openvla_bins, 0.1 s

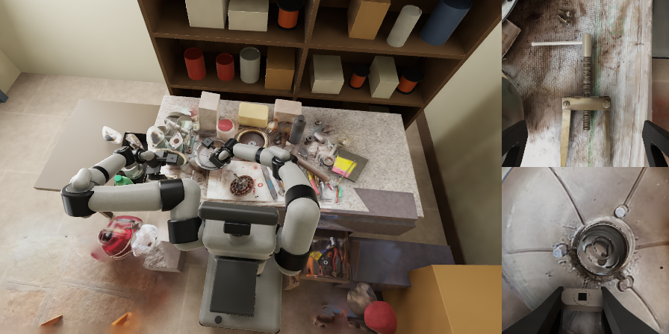R -169 -31 1324, -36 19 91, 62 -68 38, 26. L -362 21 1186, 36 45 82, -7 88 -46, 82. Camera 1178, 2 -48 -88

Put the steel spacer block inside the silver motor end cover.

128 129 130 126 129 128 0 128 128 128 128 128 128 234
